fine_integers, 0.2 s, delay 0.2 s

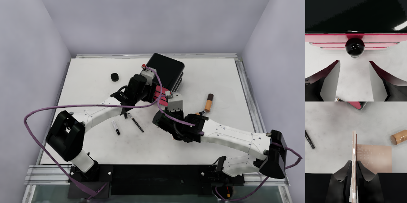R 202 -68 191, 76 9 -64, 14 -99 2, 5. L 370 36 161, 74 -39 -55, -45 -89 2, 50. Camera -163 1 959, 51 2 -86, 1 -100 -2
20184,-6814,19117,-28029,-2122,-13153,489,37035,3599,16134,25033,-5838,13405,4962

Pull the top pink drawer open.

19465,-7269,19217,-27541,-3594,-12877,0,39125,2286,16209,24837,-5906,14017,5002
